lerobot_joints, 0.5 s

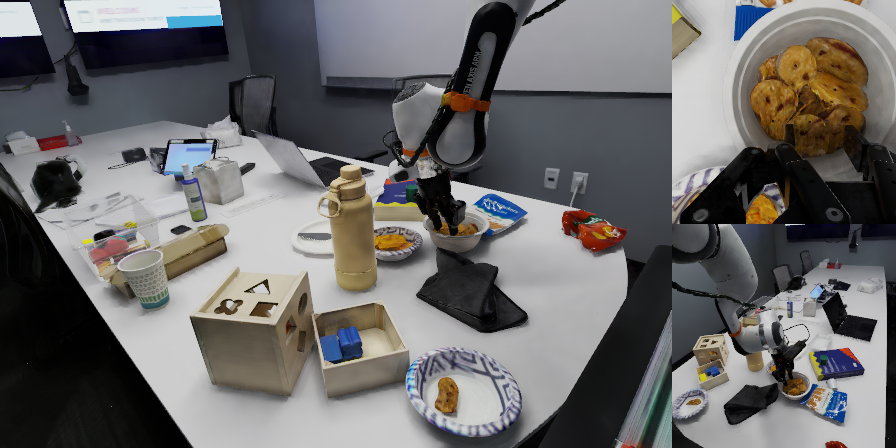R joints -16 39 0 -121 -42 154 -59, 514 -179 57, -8 -29 -95, -99 17 3, 46. Camera 65 546 484, 69 -59 -43, -68 -73 -10
{"j1.pos": -16.4, "j2.pos": 38.6, "j3.pos": 0.0, "j4.pos": -120.5, "j5.pos": -42.4, "j6.pos": 153.9, "j7.pos": -59.0, "grip.pos": 53}

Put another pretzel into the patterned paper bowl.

{"j1.pos": -15.2, "j2.pos": 40.4, "j3.pos": -1.8, "j4.pos": -119.7, "j5.pos": -45.1, "j6.pos": 156.7, "j7.pos": -57.1, "grip.pos": 53}
